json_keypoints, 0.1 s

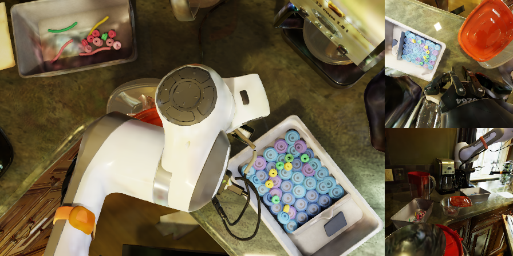R 522 -128 141, -2 -2 -100, 43 90 -2, 30. Camera 468 -213 999, 5 16 -99, 6 -99 -16
{"arm": {"points": [523.9, -126.3, 260.8, 510.8, -150.7, 141.4, 532.2, -106.0, 140.2]}}

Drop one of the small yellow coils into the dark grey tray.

{"arm": {"points": [480.1, -160.6, 260.9, 469.0, -183.7, 141.0, 489.6, -137.7, 140.8]}}
